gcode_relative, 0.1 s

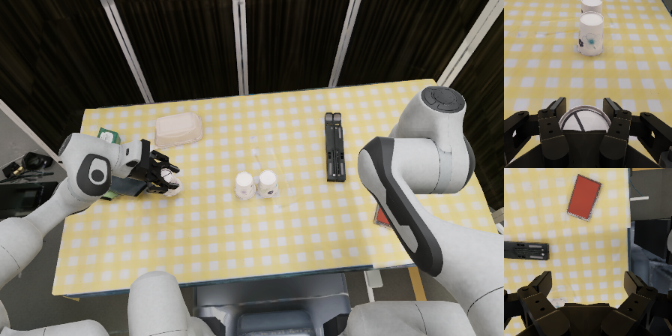R 336 -260 313, 2 1 -100, -100 3 -2, 85. L 469 307 107, 4 -71 -71, -100 -6 0, 47. Camera -45 49 1121, 47 1 -88, -2 -100 -2

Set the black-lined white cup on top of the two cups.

T2 G91 G1 X0.0 Y0.0 Z0.0 A0.0 B0.0 C0.0 S47.1
